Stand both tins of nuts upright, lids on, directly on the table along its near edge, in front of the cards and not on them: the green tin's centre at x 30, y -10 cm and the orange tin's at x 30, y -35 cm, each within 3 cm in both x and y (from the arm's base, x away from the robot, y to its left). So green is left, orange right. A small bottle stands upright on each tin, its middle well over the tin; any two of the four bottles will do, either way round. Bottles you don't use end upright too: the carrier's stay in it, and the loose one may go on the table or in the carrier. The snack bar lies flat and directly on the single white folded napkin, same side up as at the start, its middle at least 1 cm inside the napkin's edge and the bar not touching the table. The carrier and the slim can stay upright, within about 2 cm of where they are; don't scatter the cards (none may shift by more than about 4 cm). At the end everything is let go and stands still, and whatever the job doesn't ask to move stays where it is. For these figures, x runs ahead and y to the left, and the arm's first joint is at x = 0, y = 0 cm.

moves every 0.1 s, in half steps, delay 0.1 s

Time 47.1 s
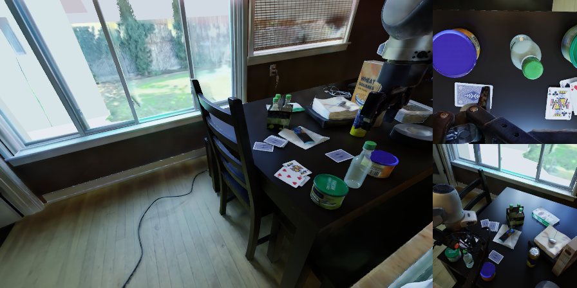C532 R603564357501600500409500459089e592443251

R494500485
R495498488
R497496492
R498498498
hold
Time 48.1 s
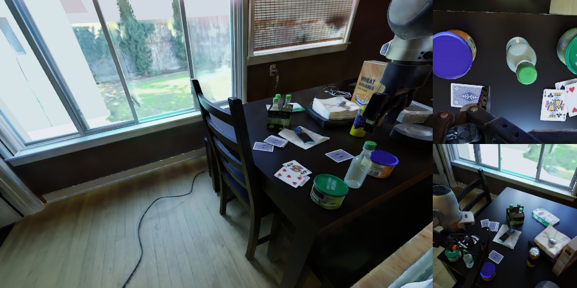C532 R603564354499600501410500457087e592444248

R502548504498500498464
R504566504498500498475
R504570504498500498485
R504566504498500498495
R505556506
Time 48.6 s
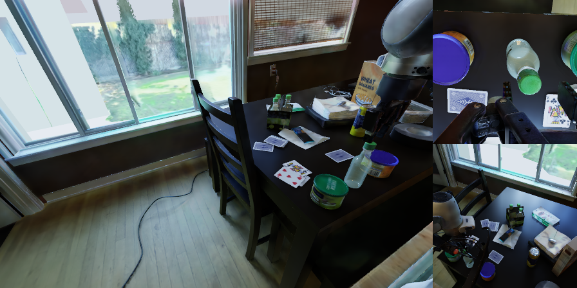C532 R603572354499600502410500457050e592443253

R503546506
R503530506
R500520504
R500510504
R500506504
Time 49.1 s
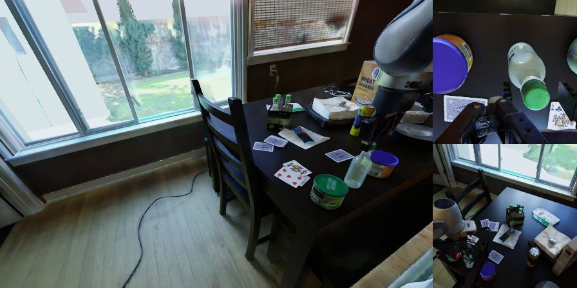C532 R603578354500600501409500457050e592442260

R500504504
R500504504
R500504504
R500504504
R500502504
R502500504
R502500504
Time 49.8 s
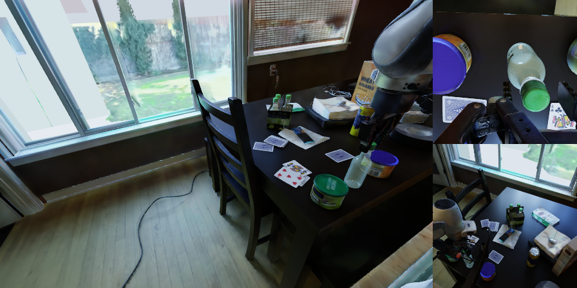C532 R603579354500600501410500457050e592442261

R502498504
hold
hold
hold
hold
